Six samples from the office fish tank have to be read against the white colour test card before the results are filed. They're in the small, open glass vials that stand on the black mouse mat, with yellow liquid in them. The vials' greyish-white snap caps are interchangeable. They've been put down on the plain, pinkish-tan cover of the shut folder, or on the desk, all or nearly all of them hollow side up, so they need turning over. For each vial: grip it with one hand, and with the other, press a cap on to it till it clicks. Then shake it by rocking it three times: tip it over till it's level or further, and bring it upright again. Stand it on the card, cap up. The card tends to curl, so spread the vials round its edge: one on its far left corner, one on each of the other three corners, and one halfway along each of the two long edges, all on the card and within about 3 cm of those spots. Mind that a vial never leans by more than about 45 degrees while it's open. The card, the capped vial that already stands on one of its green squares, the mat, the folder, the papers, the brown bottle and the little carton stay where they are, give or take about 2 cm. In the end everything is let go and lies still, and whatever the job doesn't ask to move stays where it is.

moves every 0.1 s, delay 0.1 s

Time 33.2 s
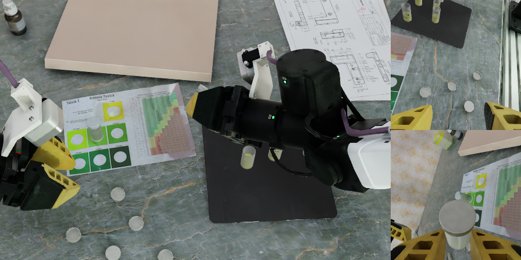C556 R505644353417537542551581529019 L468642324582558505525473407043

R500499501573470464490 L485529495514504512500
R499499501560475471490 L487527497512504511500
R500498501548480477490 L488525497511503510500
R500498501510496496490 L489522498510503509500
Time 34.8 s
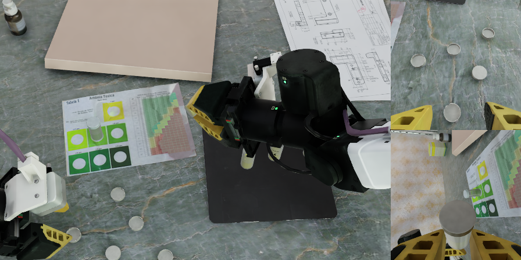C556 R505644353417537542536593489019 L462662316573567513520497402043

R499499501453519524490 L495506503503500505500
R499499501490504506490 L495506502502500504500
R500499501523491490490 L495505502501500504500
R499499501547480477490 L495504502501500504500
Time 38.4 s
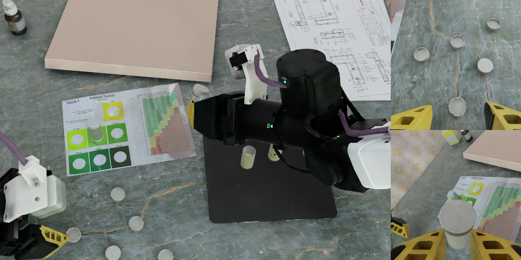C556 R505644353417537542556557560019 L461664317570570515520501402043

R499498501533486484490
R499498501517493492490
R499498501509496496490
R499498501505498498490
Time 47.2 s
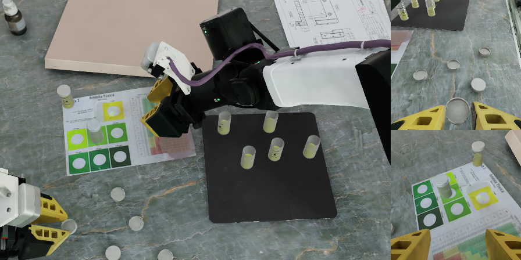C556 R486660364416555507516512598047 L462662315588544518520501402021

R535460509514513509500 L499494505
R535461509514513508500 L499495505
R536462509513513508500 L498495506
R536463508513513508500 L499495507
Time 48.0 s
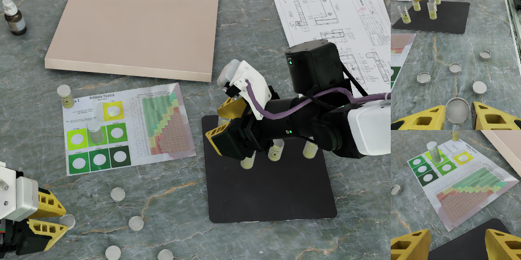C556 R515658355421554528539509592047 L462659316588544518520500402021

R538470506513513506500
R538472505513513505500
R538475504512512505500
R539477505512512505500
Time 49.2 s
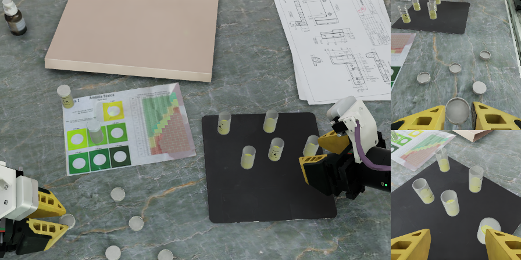C556 R551662346435552555568508573047 L462659316588544518520500402021

R517482504512503501500
R513483504511502501500
R509485503510501501500
R507485504509501501500
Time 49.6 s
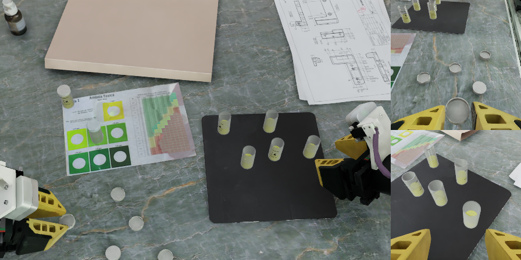C556 R556662345438551560572506569047 L462659316588544518520500402021

R507484504510501501500
R509483505510502500500
R509484505510503500500
R508484506510503500500
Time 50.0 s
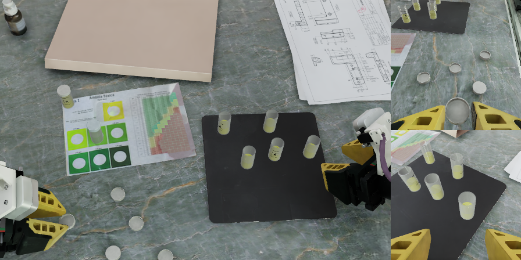C556 R559663344440550562574506567047 L462659316588544518520500402021

R506485506509502500500
R504483508509501500500
R503481509509501500500
R503481509510500500500
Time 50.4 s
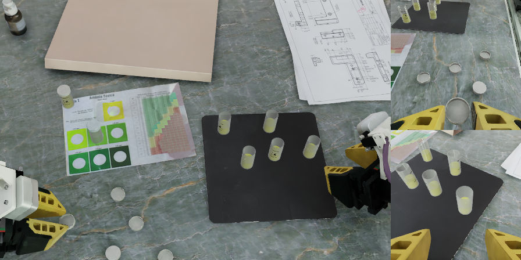C556 R560664343441551563576506565047 L462659316588544518520500402021

R503482509509500500500
R502483509509500500500
R501484508508500500500
R501486507507500500500
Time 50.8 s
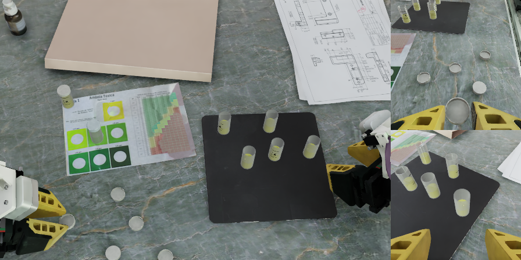C556 R561662344442549565576505565047 L462659316588544518520500402021

R501489506505500500500
R501493505504500500500
R500496504
R500497503
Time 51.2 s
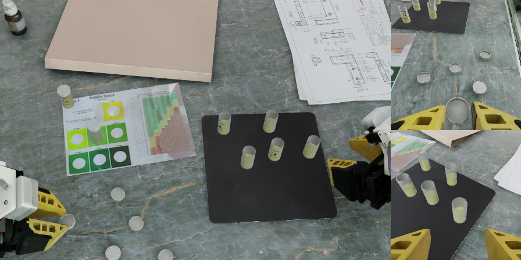C556 R561659345441546567576501565047 L462659316588544518520500402021

R500499502
hold
hold
hold
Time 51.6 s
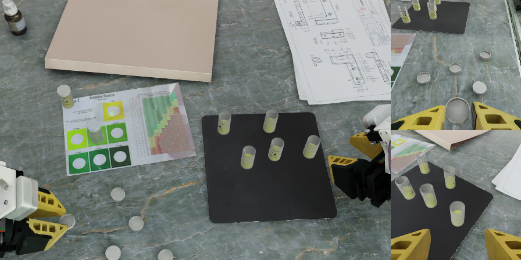C556 R561659345442545568576500565047 L462659316588544518520500402021

R498503503499499500500
R495504507499498500500
R491509513500496500500
R488508518502496500500
R488506519504496500500
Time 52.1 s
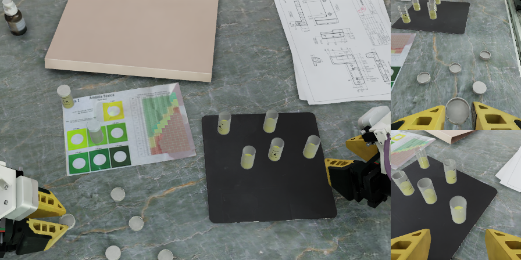C556 R561662346441547566575503566047 L462659316588544518520500402021

R490502519506497499500
R494498517507499499500
R496498515506500499500
R497499512505500498500
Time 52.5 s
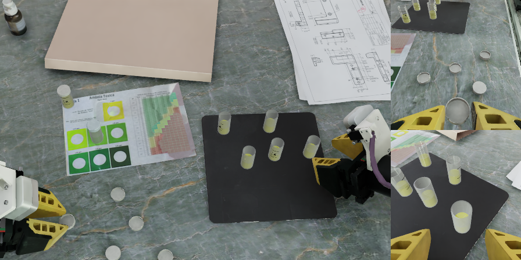C556 R557667349437546562572504570047 L462659316588544518520500402021

R497502511504501498500
R497503510503501498500
R498505509502501498500
R498505508
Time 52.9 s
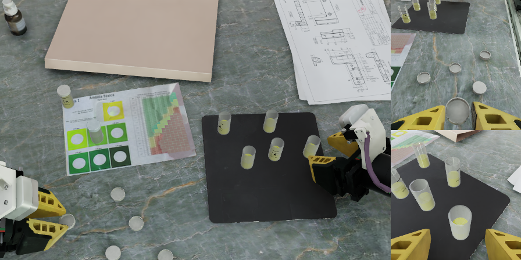C556 R556668351436545563571502570047 L462659316588544518520500402021

R498506508
R498506508
R498507508
R499504507
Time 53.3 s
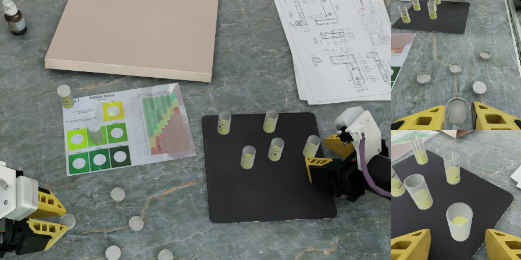C556 R555671352436545562571502570047 L462659316588544518520500402021

R499504507
R499504507503501499500
R498507506
R498507505
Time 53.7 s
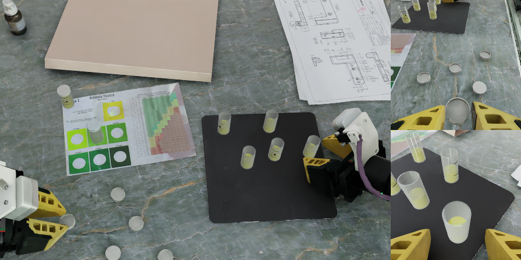C556 R555673353437545563571502570047 L462659316588544518520500402021

R498503505
R499500504
R500500504
R500501503
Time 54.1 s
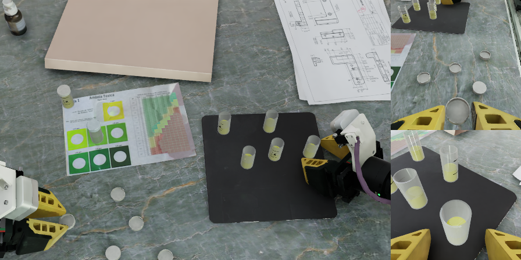C556 R554673353436544563571501571047 L462659316588544518520500402021

R500502502
R500502502
R500502502
R500502501
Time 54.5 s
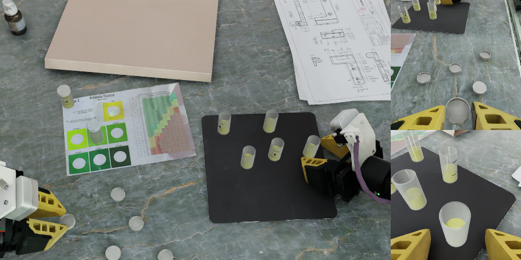C556 R554673353437544564571500570047 L462659316588544518520500402021

hold
hold
hold
hold
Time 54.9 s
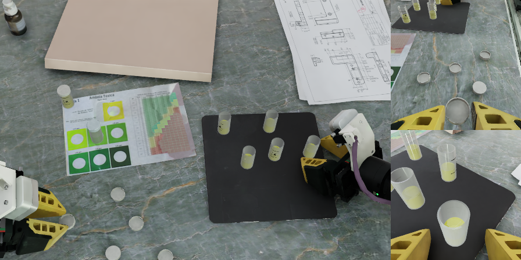C556 R554674354438545564572500570047 L462659316588544518520500402021

hold
hold
R498500499500500500484 L501490504498500499490
R497500499500500500484 L501480509497500498490
R498500499500500500483 L503469517492499495490
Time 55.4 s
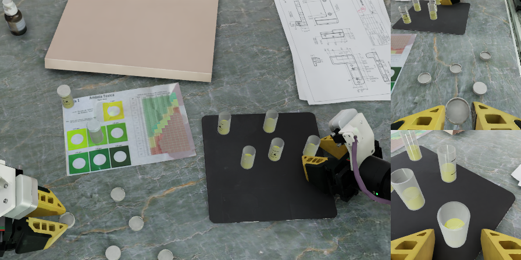C556 R554674354438544564572500570039 L462659317588544518520500402021

R499500499499500500491 L506465519486498493490
L508465517482498491490
R501501499499500500478 L510465518479497490490
R501501499499500500478 L512466520476497489490
